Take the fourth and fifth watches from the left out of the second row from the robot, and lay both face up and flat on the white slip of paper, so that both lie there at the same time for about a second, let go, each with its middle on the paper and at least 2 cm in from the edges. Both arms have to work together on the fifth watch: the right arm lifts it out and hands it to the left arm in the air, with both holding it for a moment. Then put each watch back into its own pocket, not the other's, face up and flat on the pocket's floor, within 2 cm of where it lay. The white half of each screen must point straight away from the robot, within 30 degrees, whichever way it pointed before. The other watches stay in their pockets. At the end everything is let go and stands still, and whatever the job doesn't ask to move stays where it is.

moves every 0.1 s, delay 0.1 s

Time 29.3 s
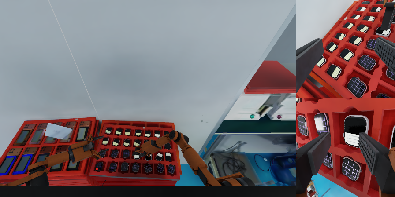C546 R484725343439579501579561497042e566635275 L443690347559556557549531419072e343619245 E500547

R503501503
R502500502
R501501502
R500502502
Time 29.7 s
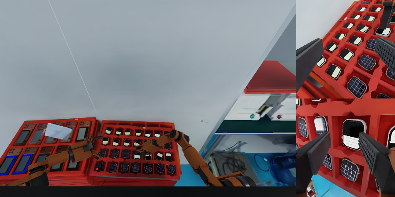C546 R485725344439579501579561497042e567634276 L443690347559556557549531419072e343619245 E500547

R499502501
R499502500
hold
Re504501503
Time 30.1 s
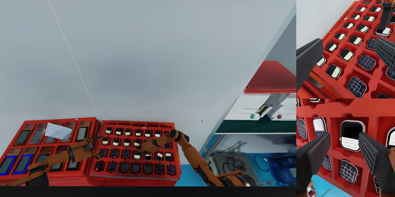C546 R485725345439579501579561497042e567634277 L443690347559556557549531419072e343619245 E500547

Re504501503
hold
hold
hold
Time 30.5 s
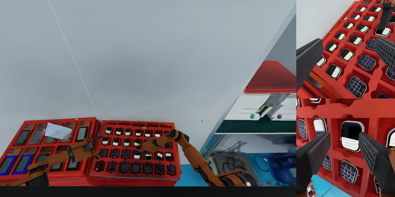C546 R485725345438579502579562497042e568634277 L443690347559556557549531419072e343619245 E500547

hold
hold
hold
R500500500500500500492
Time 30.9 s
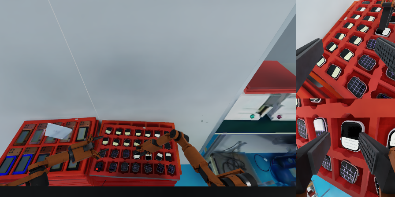C546 R485725345438579502579562497042e568634277 L443690347559556557549531419072e343619245 E500547

R499500500500500500492
R499501500500500500495
hold
hold
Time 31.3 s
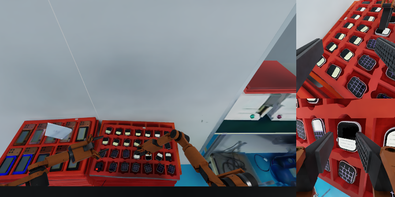C546 R486726345439579502579561497033e568634277 L443690347559556557549531419072e343619245 E500547

hold
hold
hold
R501494500
R501488500
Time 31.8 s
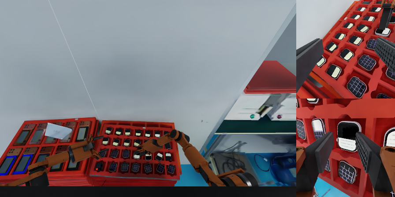C546 R486726345439579502579561497033e568634277 L443690347559556557549531419072e343619245 E500547

R502488500501500498500
R504490499501500497500
R509494500502500492500
R513497500503501487500
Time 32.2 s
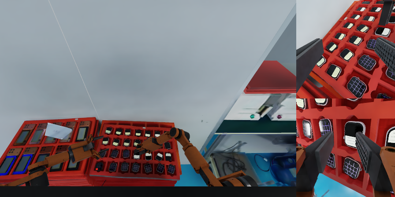C546 R487721345442581503581558497033e568636275 L443690347559556557549531419072e343619245 E500547

R514498500505501485500
R515500500505501485500e501503498
R508500499503501491500e504501502
R508500500503501491500
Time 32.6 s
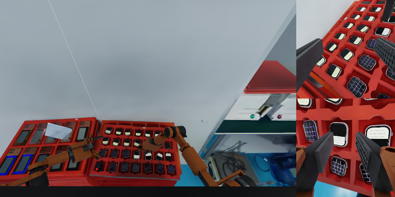C546 R492721345459591509591541498033e568637272 L443690347559556557549531419072e343619245 E500547

R512500501503501488500
R509499501503500490500
R507499500503501491500
R509500500503501490500
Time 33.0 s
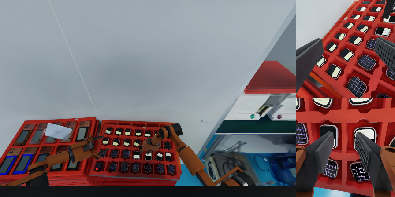C546 R498721346473595514596527498033e567636273 L443690347559556557549531419072e343619245 E500547

R509499500503500491500e500498507
R506499500502501494500e504499508
R506500501502501494500
R507501501502501493500
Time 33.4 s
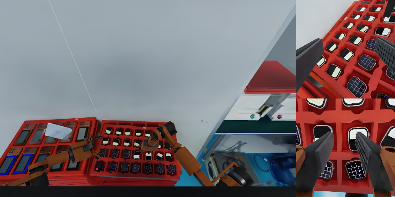C546 R500720345484597518599516498033e566636274 L443690347559556557549531419072e343619246 E500547

R506500500502500493500
R504500500501500495500
R503502500501500497500
R501504500
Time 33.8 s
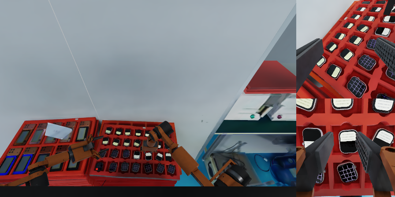C546 R503720346493598520600508497033e564635276 L443690347559556557549531419072e343619245 E500547

R501505500500501499500e504498508
R501504500e504498509
R501504500500500498500
R500504499
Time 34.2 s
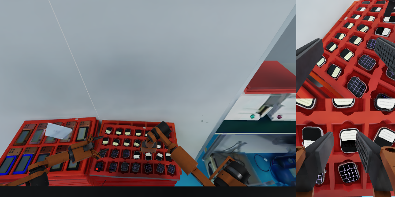C546 R503722345495598520600506497033e565634277 L443690347559556557549531419072e343619246 E500547

R500504500
R500504500
R499504500e505500505
R499505500e505500506
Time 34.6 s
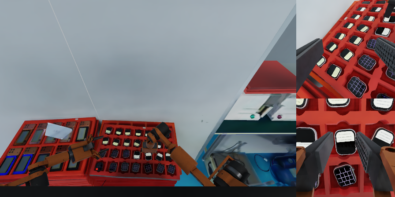C546 R504724346496598520600505497033e564634278 L443690347559556557549531419072e343619245 E500547

R500504501
R501503500
hold
hold
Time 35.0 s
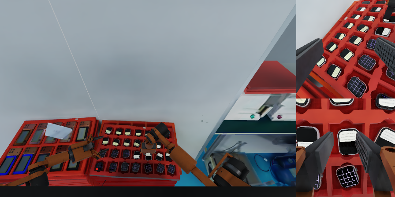C546 R502725346496598520600505497033e565633279 L443690347559556557549531419072e343619245 E500547

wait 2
R501500501500499500500
R502501502
R503502502
R503501502500499500500
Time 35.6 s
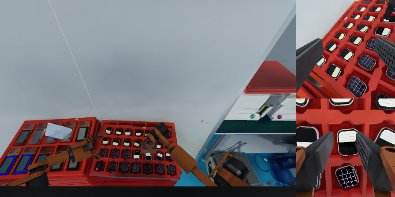C546 R503725346495598520600505498033e565633279 L443690347559556557549531419072e343619245 E500547

R502502501
R500504500
R500503500e505500505
R500503500e505500505
